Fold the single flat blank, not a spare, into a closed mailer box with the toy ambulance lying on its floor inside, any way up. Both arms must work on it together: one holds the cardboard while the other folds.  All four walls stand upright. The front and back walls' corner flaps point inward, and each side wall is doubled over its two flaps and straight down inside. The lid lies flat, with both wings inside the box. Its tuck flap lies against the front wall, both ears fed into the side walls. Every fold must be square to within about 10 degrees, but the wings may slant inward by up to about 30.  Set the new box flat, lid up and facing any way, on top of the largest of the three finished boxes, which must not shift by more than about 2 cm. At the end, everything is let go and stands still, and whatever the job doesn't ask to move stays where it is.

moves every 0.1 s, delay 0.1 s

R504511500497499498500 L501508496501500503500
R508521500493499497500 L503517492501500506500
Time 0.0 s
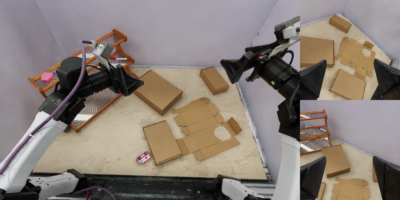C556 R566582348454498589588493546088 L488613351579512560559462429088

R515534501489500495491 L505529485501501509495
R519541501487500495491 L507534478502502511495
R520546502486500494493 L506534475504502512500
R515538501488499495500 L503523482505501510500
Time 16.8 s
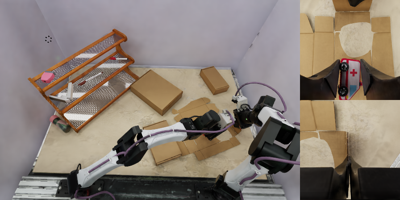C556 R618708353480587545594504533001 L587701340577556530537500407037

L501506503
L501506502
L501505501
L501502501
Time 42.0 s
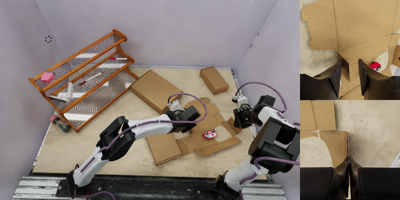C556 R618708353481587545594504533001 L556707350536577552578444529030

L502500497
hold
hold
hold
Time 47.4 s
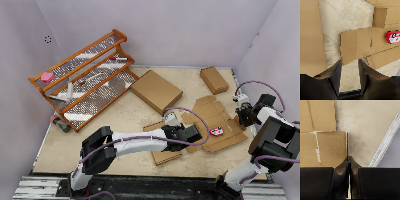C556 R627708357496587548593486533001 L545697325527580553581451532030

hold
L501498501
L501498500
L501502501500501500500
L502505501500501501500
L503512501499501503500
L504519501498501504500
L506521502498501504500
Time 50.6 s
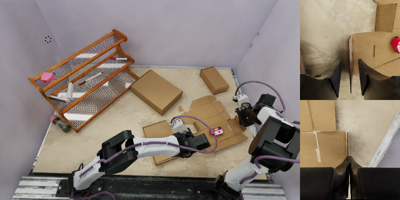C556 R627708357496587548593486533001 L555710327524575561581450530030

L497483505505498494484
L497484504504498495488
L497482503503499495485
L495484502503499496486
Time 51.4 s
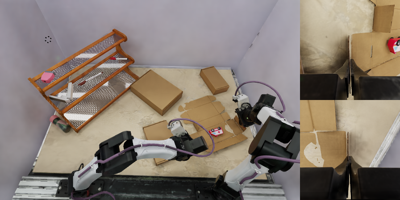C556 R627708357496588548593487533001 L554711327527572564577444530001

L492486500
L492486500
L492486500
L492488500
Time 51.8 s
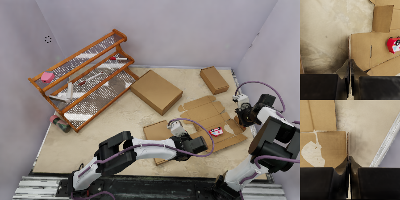C556 R627708356495588548594487533001 L554710327528571565577443530001

L493493500
L493501500500500504500
L493507500500500505500
L494508500500500504500
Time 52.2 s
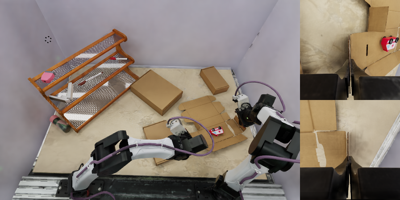C556 R626708356495588548594487533001 L554706327530570565575441529001

R502499502 L495506500500500504500
R503499502 L496506501500500503500
R503499502 L496506501500500503500
R504499502 L498505501
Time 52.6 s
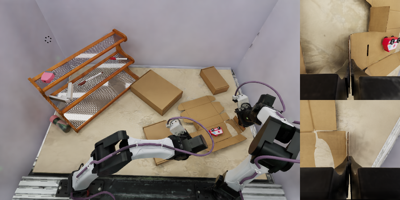C556 R626708356494588548594489533001 L553706327529570565576442529001

R504499502 L498505501
R504499502 L498504501
R504499502 L498504501
R503499502 L498504501
R503498503 L499504500
R503498503 L499504500
R503498502 L499504500
R503498502 L499504500
R503499502 L499503500
R503499502 L499502500
R503499502
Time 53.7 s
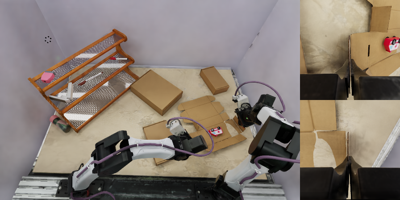C556 R626708356494588548594489533001 L553707327528571565576442529001

R503499502
R503499502
R503499502
R502499501
R501500501501500499514
R500500500501500499508
R499500500501500499522
R497499500500500501513 L505497501500499497500
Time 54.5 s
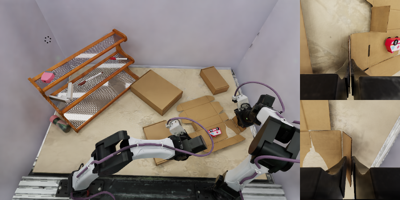C556 R626709356495588548593487533012 L552708327526572565579446529001

R496499498500500501512 L506496501500499496500
R492497497499500504500 L510494502500499494500
R491488496499500504500 L511493502501499493500
R490478495498500505500 L511493502501499493500
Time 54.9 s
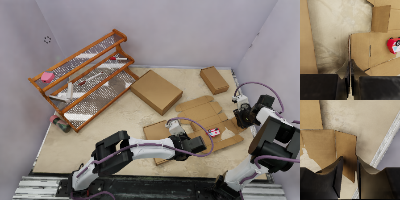C556 R627709356498588548593484533024 L550709327523572565581448529001

R490465495499500505500 L510494501500499494500
R491452497499500505500 L509494502500499494500
R490453500502499505500 L506496500499500496500
R489461500502499505500 L503498499499500499500
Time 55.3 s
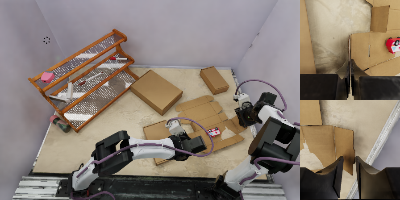C556 R629704356500589546593483532024 L551708327524572565580447529001

R484476495500500507500 L494501496496500507500
R481487492497501510500 L487503494493500514500
R471487500492501514500 L481503493490500521500
R462485508488502518500 L474505491488500526500
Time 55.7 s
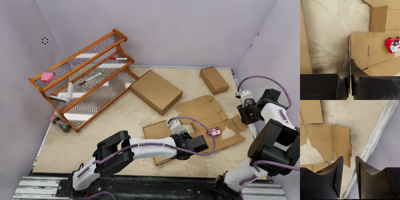C556 R629699356501589547593482533024 L551708327523573565580448530001

R452486519485502522500 L472507489487501527500
R445494518480503525500 L470510488486501527500
R450499506480504524500 L470511488487501523500
R452497503481504523505 L474511489489500518500
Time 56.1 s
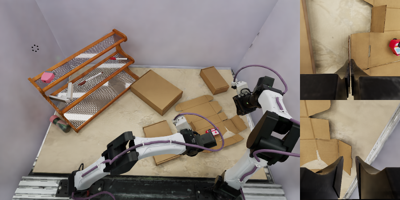C556 R622696367492592539593493536024 L551706327509579561588466532001

R454493503483504523505 L478511491491500513500
R461490501487504520500 L483509492492500510500
R463495496488503520500 L487508494493500506500
R466500485487502520500 L489508494494500505500
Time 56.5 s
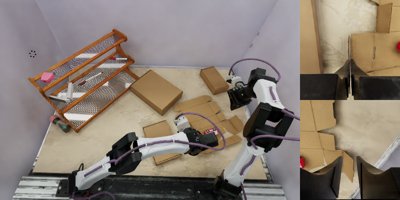C556 R617697373484594529594505535029 L549707327501581559591475533001

R468505483484501524500 L490506494494500504500
R468509485482501526500 L489506494494500504500
R470507484483501525500 L490506494494500504500
R470505483484501524500 L490506494494500504500
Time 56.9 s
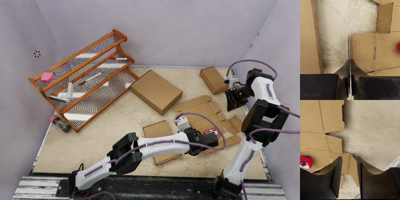C556 R613701373474595520592518534029 L549708327501581559591475533001

R472499482485501522500 L490506494494500504500
R475495486488501521500 L491506495494500503500
R477495486488502520500 L493505496496500503500
R478494485489502519500 L496503497497500502500
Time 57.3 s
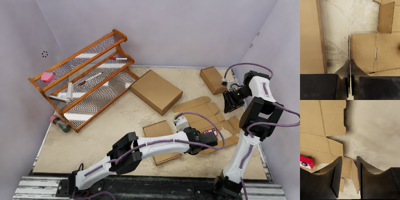C556 R611707373465593510590530533029 L547708326499583556591478534001

R479492487490503517500 L498502498
R480491489492503516500
R481491491493503515500 L502498500
R482490490494503515500 L502497501
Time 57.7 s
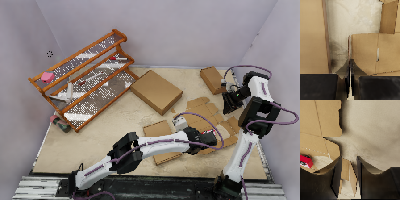C556 R611709373461592506588535532029 L546710325497584554592482534001

R482488489494504514500 L503497501
R482486489494504513500 L503497501
R482485489495504513500 L503497501
R482485490495504513500 L502498501
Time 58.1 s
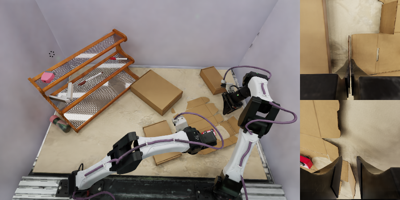C556 R611710373460591505587537532029 L546710325497584554592482535001

R481486489495504513500
R482486490495504512500
R484489490495503510500
R487492491495502508500
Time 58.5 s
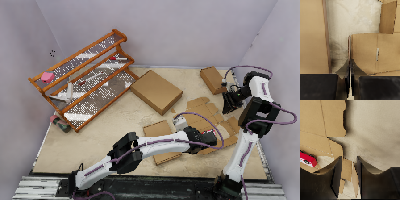C556 R609708372455589505586541531029 L546709325497584554592482535001

R490495493496502506500
R494498494496502503500
R497500496
hold
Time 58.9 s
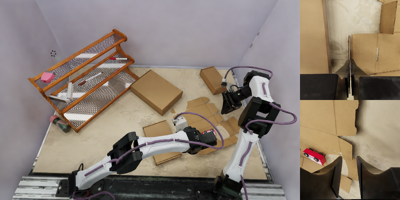C556 R606707371449586503583548528029 L546709325497584554592482535001

hold
hold
hold
hold
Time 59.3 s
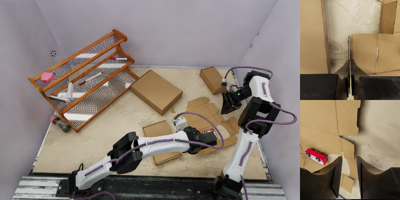C556 R606707370449586503583548527029 L546709325497584554592481535001

hold
hold
hold
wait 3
R502500501
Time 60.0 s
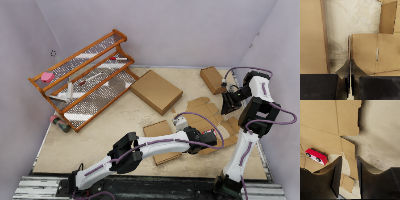C556 R606707370449586502583549527029 L546709325497584554592481535001

R502500501
hold
hold
hold
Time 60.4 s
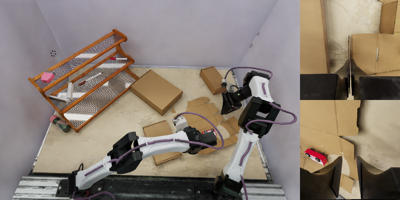C556 R606707370449586503583548527029 L546709325497584554592481535001

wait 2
R500502501501499500500
R500506502502499500500
R498512500
R496517498
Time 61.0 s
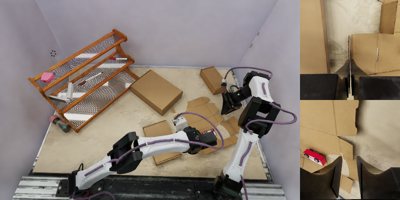C556 R606708370450587503584548527029 L546709325497584554592481535001

R495515498
R496510500503500499500
R495504502504500499500
R492505501503500500500
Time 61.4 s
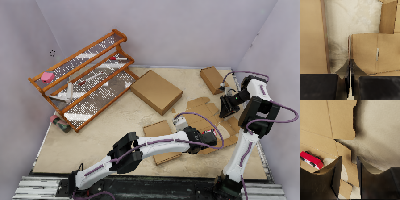C556 R605713368450586502583548526029 L546709325497584554592481535001

R489504499
R486502497
R484499496
R483496497
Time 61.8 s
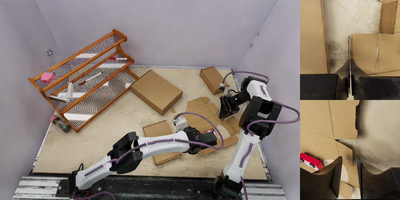C556 R605713368451587504584547527029 L546709325497584554592481535001

R484494498
R484492498
R486492498501500498500
R488491499501500495500
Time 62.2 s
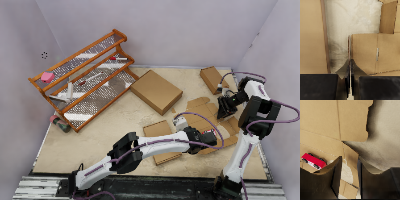C556 R601713366450587502584548527029 L546709325497584554592481535001

R492492502502500488494
R497493504503499481494
R501493505504499476489
R503492506505499473493
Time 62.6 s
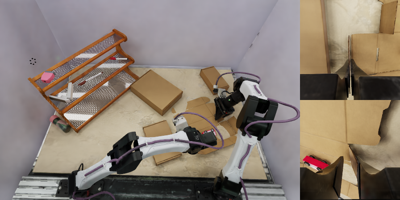C556 R598713365458591499587540528023 L546709325497584554592481535001

R504492507504499472490
R505492506503499473494
R504494507501500476495
R503496505498501479500
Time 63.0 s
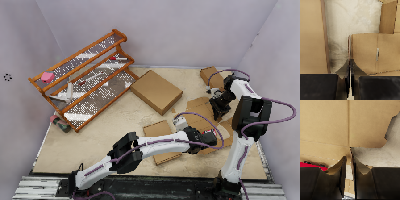C556 R597714365481598497593519532013 L546709325497584554592481535001

R504495504499502485500
R503496505498502487500
R502498507497501489500
R502499506498501491500
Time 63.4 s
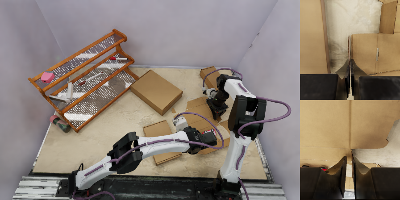C556 R596713366494600494594507532012 L546709325497584554592481535001

R499501504497500494500
R499501500497501497500
R500500500498501498500
hold
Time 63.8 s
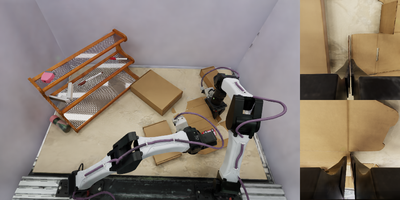C556 R596714367499600493594503533012 L546709325497584554592481535001

hold
hold
hold
hold
hold
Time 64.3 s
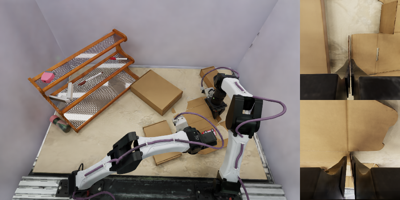C556 R596714367500600493595503532012 L546709325497584554592481535001

hold
hold
hold
hold
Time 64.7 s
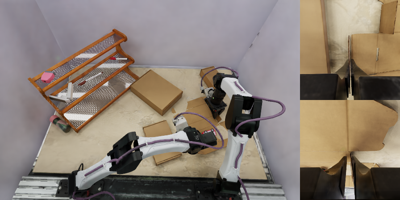C556 R596714367500600492595502532012 L546709325497584554592481535001

hold
R501500501500500500495
R500500500500500500495
hold
hold
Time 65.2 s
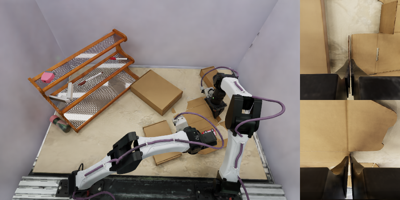C556 R596713368500600492595502532005 L546709325497584554592481535001

hold
hold
R500500500500500500494
R500500500500500500494
L500500500500500500514
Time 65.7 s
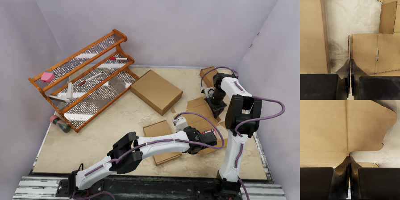C556 R596713368500600492595502532001 L546709325497584554592481535001

L500499500500500500513
L499499499500500500521
L499499499500500500510
L499497499500500500507
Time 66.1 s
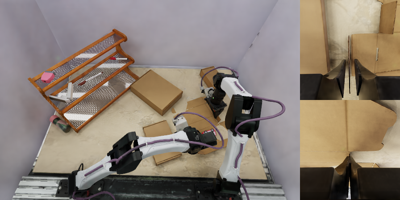C556 R596713368500600492595502532001 L546709325497584554592481535019

L499496500
L499488500502500499500
L500479501504499497500
L498467500509498493500
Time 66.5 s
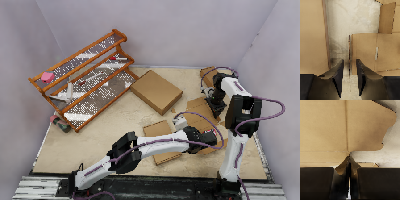C556 R596713368500600492595502532001 L546708325498584554592480534023

L495458499514497489500
L493461497515497489500
L500464496515498488500
L509478499512502492500
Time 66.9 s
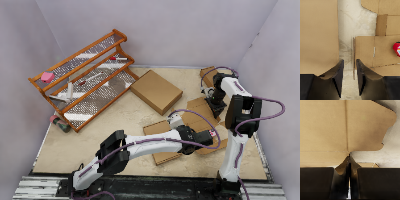C556 R596713368501600492595502532001 L540697325501580560590472535023

L510494503508505497500
L510503512507512504495
L508505518507518508495
L507502523507523511493
